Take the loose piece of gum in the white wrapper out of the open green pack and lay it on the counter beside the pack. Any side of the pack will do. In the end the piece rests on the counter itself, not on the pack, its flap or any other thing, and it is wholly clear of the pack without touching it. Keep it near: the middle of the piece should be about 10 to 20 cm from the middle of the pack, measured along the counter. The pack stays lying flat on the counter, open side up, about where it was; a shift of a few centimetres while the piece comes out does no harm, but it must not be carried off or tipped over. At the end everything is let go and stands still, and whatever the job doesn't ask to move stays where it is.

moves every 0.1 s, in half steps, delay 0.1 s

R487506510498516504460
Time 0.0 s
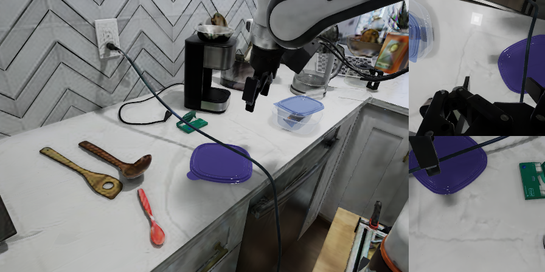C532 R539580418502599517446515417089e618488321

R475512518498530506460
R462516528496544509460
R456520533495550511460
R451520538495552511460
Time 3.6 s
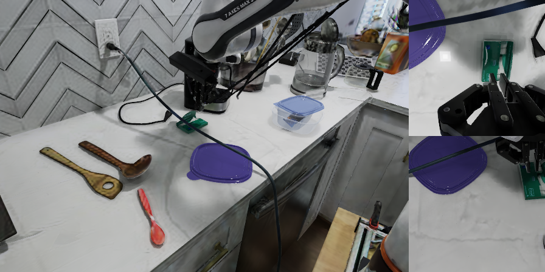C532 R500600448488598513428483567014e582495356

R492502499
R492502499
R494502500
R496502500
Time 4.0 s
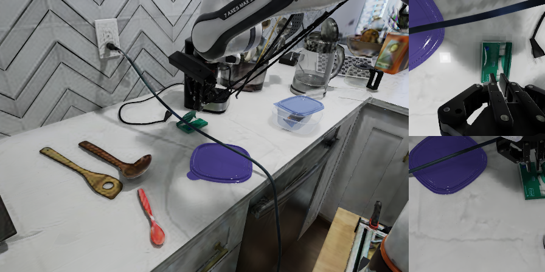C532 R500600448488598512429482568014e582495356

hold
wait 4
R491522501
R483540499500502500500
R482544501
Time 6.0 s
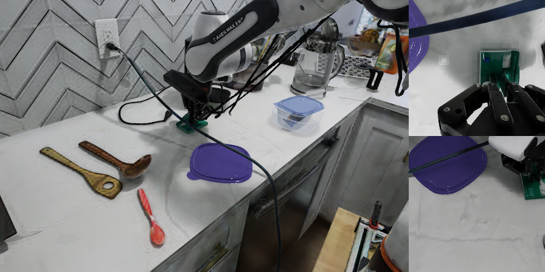C532 R496614449487598512430482569014e576499361

R500512500
R500512500
R501512498
R501512498
R501512498
R501512498
R490512509498502499540
R480512517498502499540
R476512520498500499539
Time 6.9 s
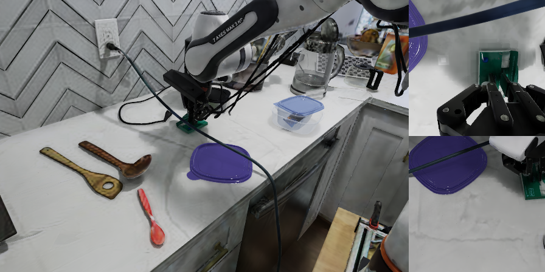C532 R495613450487598513430482569021e576500362

R479514519499500497529
R486514512497500497520
R494514504497500497510
R501498498495500496500
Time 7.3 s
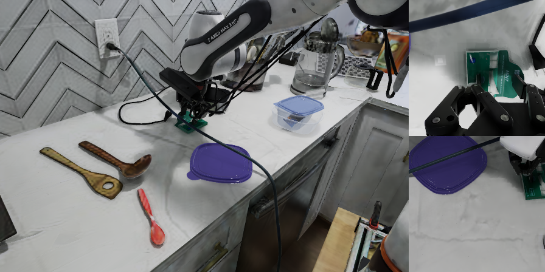C532 R491613453486598514430480569056e574502364

R504482495
R507468499488500488500
R510456502481498479500
R513454514476498475500
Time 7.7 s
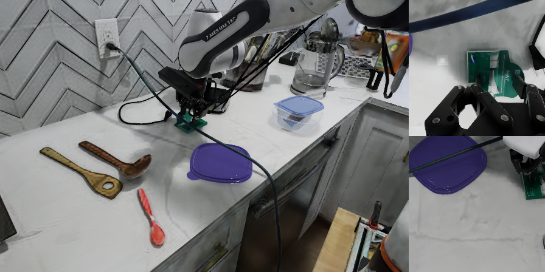C532 R492612453489599511430484570056e573503365

R514460528478498475500
R518474536481498479500
R517488533487498484500
R515492530488496486500
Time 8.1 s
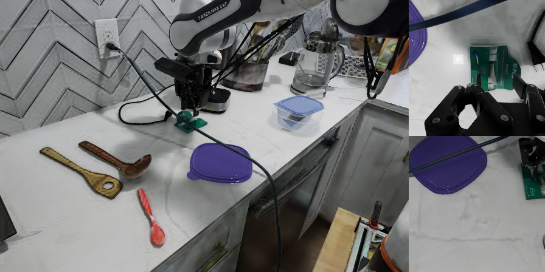C532 R493607454499600500430499571056e570506368

R517490527488496486500
R518484525488496486500
R520480526488496486500
R520480526488494486500
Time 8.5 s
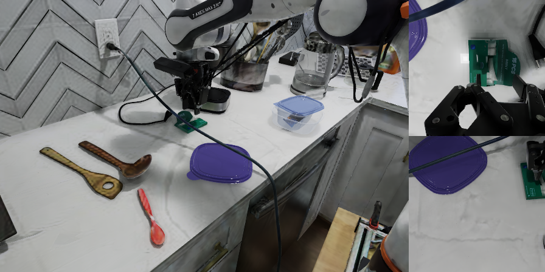C532 R494607457504600494430507571056e567511372

R517482522492494488500
R514486519495496491500
R513488514497496492500
R515488511498496495500
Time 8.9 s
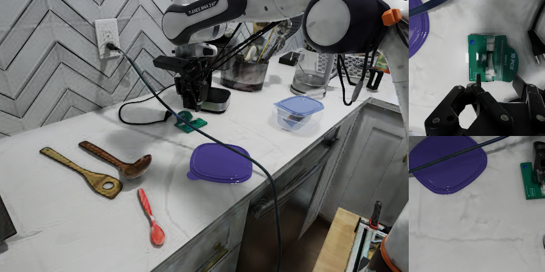C532 R494606459508599491430512570056e565515375

R516486509500496496500
R518484508500496496500
R517486505
R514490504
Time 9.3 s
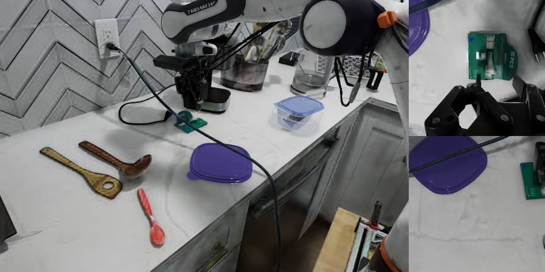C532 R495606460509599490429513570056e565516376

R508496501
R503498499
R501500498
hold
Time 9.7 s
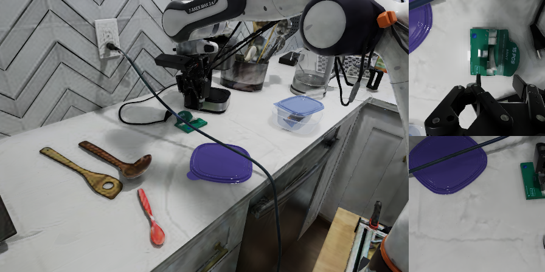C532 R496605460510599490429514569056e565516376

hold
R501514498500500500466
R501524498500502500466
R501526498500502500469
R501532498500502500479
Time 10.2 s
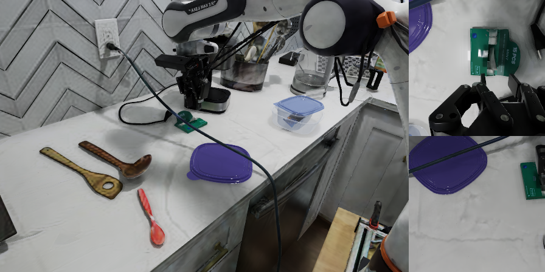C532 R496605460510599490429514569037e565516376

R501532498502502501489
R501532498
R501532498
R501524498
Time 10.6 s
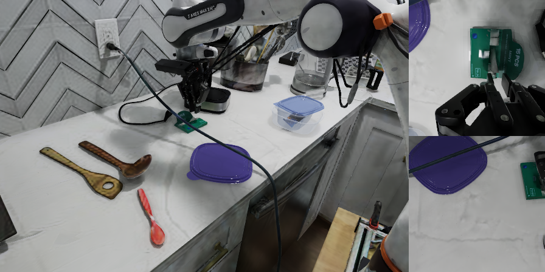C532 R497609460511599489429516569021e564517377

R498524499
R497524501
R497524501
R497522501
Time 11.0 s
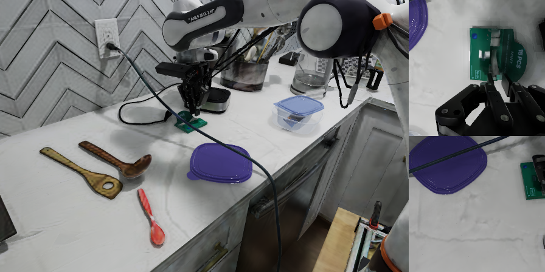C532 R497611460511599489429516569021e564517377

R497518501
R497512501
R497510501
R498508499
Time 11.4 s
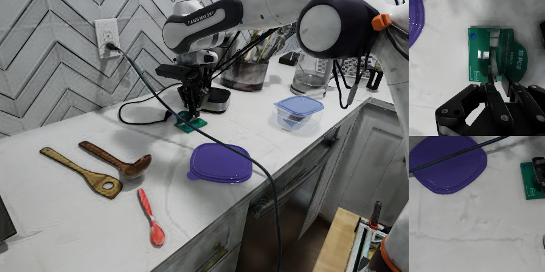C532 R497613460511599490429515569021e564517377

R499504497
hold
R502496496
R502494496
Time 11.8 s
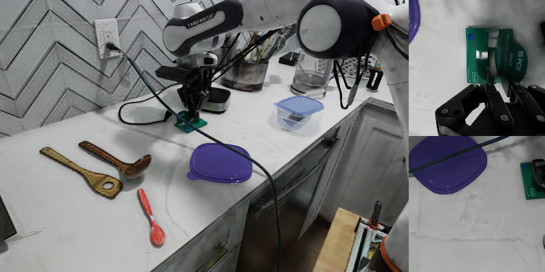C532 R497614460510599490429514569021e564517377

R503494497
R503494497
R503496497
R502496496
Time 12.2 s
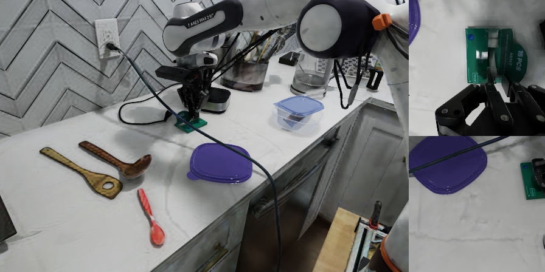C532 R497614460510599491430514570021e564517377

hold
hold
hold
hold
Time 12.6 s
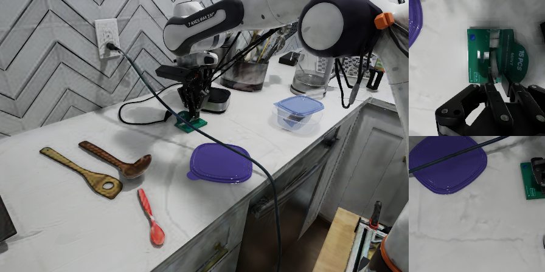C532 R497613460510599491430514570021e564516377

hold
R499508502
R499514502
R499518502
R499514502
R497510501
R497508503
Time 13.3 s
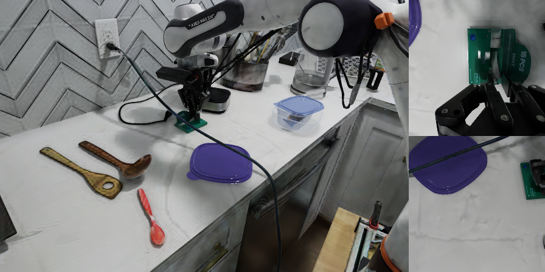C532 R497615459510599491430514570021e564516377

R497508503
R497508503
R497508503
R497508503
R497508503
R497508503
R497508503
R497508503
R497508503500498500479
R497508503500498500479
R497508501498498499482
R497508501498498499491
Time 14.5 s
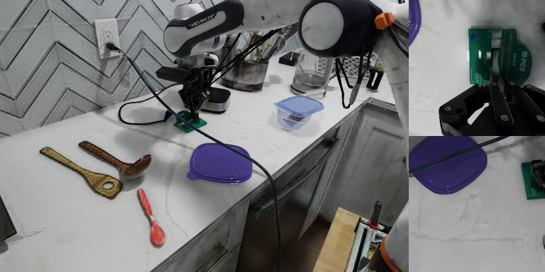C532 R497614459510599491430514570010e565516376

R497508501498498499491
R497508501498498499491
R497508501
R497508501
R497508501
R497508501
R497508501
R497508501
R497508501
R497508501
R497508501
R497508501
R497508501
R497508501
R499486502
R500464500
R523440492500498504491
R546418483501498509491
R574422468500498511491
R594434453500498515491
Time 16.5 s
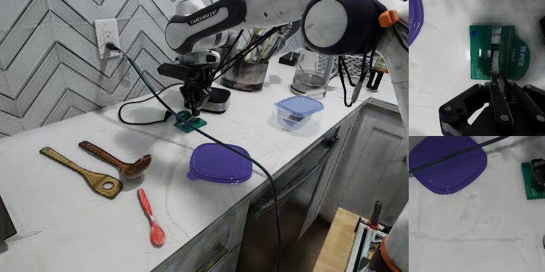C532 R499611460509599492430512570010e566514375

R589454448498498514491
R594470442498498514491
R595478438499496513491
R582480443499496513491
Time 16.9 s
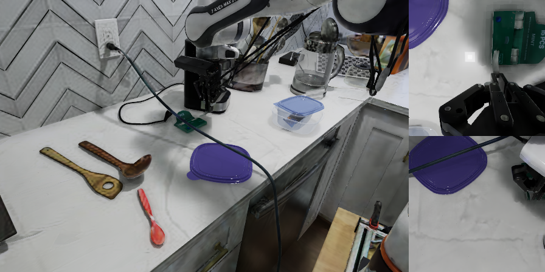C532 R511606457503600492430508571006e575504369

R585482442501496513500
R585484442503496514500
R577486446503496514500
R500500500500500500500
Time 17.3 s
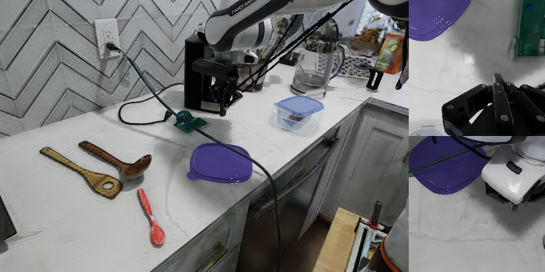C532 R522607452499600493430504571001e582498363

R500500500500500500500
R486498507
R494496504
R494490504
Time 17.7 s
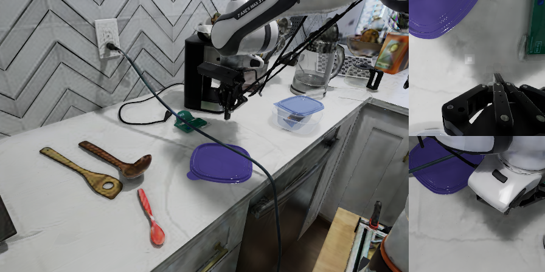C532 R524609451498600493430504571001e584497361

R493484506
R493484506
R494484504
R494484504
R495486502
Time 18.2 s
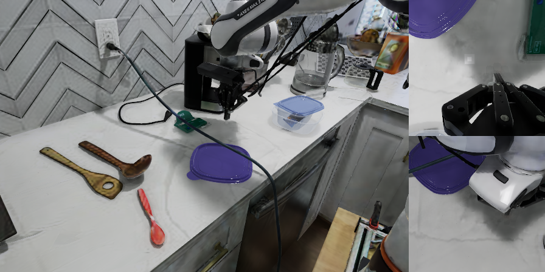C532 R524609452498600494430503571001e583497361

R498490499
R503494497
R506498496
R506500496
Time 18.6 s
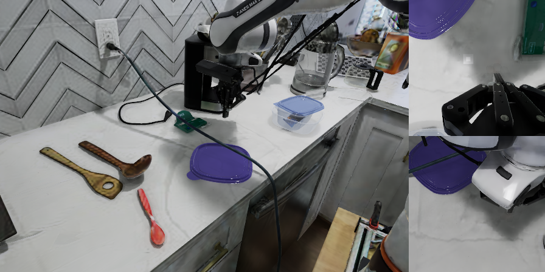C532 R523608452498600494430503571001e583497361

R505500498
hold
hold
hold
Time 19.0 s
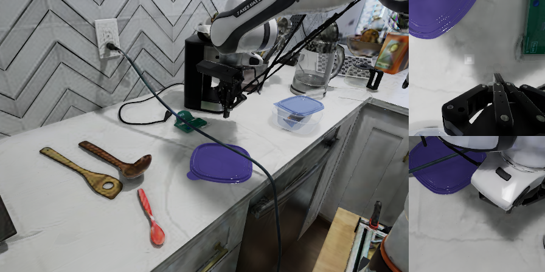C532 R524608452498600493430504571001e583497362

hold
R478502506503498499525
R463504511505498498525
R451508514507496499523
R457512514505496498513
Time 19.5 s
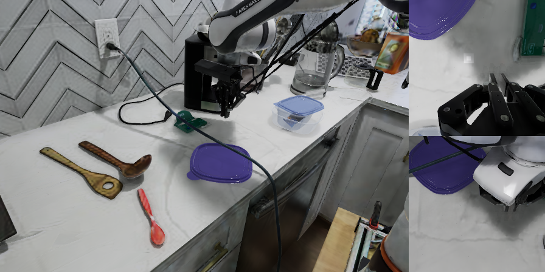C532 R521607452499600494429503571018e583497362

R460518518505498498500
R465522520507498499500
R465522520506498500500
R468520519506498500500
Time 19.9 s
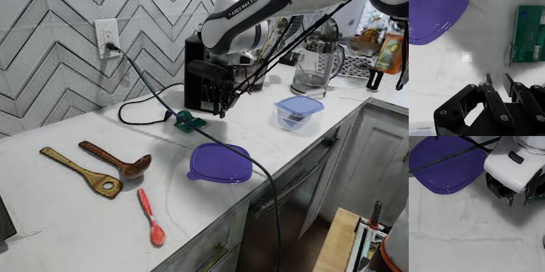C532 R517608452500600496428503570026e581498363

R468520519506498500500
R468518519506498500500
R469518517506498500500
R471518518506498500500
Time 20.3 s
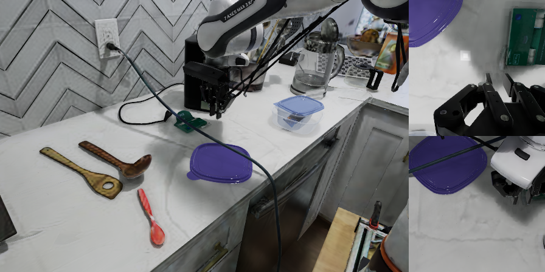C532 R514609453500600498428502569026e579499364

R476518516
R481516514
R484514513
R486512512
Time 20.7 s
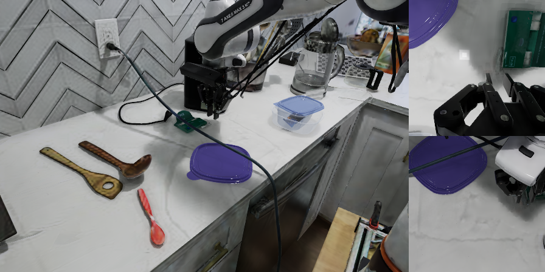C532 R512609454501600499427502569026e578500364

R486512512
R486512512
R490512509
R495508507
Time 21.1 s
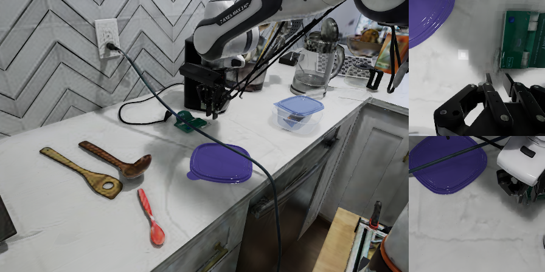C532 R511610455500600500427500569026e578501365

R498504506
R502500505
R503498503
R502498501
